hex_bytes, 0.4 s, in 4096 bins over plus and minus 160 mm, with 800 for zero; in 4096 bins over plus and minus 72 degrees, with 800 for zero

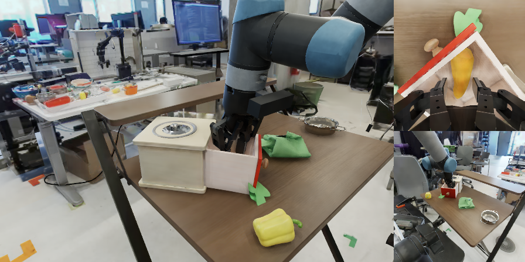R 70 257 487, -11 98 14, -80 0 -60, 39. Camera 322, -1 39 92, 100 4 0

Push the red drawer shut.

7F47F47848027FB7FF8BC
